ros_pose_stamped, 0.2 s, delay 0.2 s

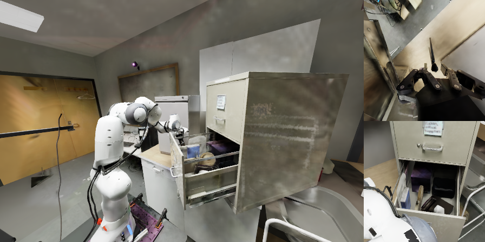R 622 -24 189, 17 -15 -97, 66 75 0, 45. Camera -182 -539 686, 82 53 -23, 53 -84 -4
pose: {position: {x: 0.6222, y: -0.0244, z: 0.1893}, orientation: {x: 0.352, y: 0.929, z: -0.041, w: 0.106}}
gripper: {position: 0.0453}

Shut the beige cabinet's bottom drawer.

pose: {position: {x: 0.6229, y: -0.0233, z: 0.1971}, orientation: {x: 0.353, y: 0.929, z: -0.039, w: 0.107}}
gripper: {position: 0.0458}
